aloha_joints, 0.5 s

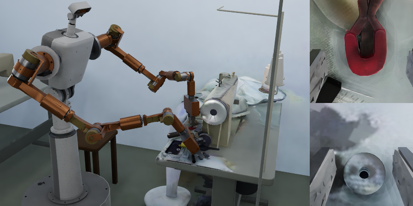R joints 165 -93 -91 -47 10 65 -5, 732 -89 26, 54 25 -80, 42 -91 0, 30. L joints 16 80 -51 -67 -43 100 -81, 599 246 40, 6 -3 -100, 53 -85 5, 42. Camera 1044 -1617 858, -32 88 -34, 94 34 0
[0.280, 1.399, -0.891, -1.169, -0.756, 1.742, -1.417, 0.50, 2.872, -1.620, -1.590, -0.824, 0.178, 1.134, -0.087, 0.35]

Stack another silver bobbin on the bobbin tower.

[0.280, 1.399, -0.891, -1.169, -0.756, 1.742, -1.417, 0.50, 2.866, -1.634, -1.548, -0.828, 0.154, 1.135, -0.112, 0.34]
